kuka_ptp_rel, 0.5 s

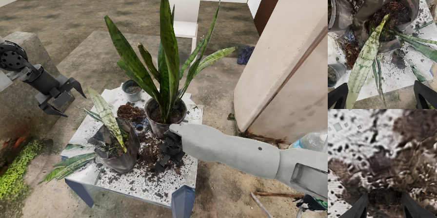R joints -49 -27 82 93 36 -10 81, 472 25 18, 0 -1 -100, 56 83 -1, 41. L joints 75 80 -77 -106 9 -17 77, 522 373 331, 7 -32 -94, -74 61 -27, 84. Torso joints -450. Base. Camera 157 60 743, 65 1 -76, 1 -100 0

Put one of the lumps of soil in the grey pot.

R: PTP_REL {A1 -1.25, A2 -0.01, A3 1.88, A4 -0.54, A5 -0.91, A6 -0.40, A7 -1.42}
R: GRIP(28.1)
L: GRIP(84.8)
SET_base({forward 0.0, left 0.0, turn_left -0.06})
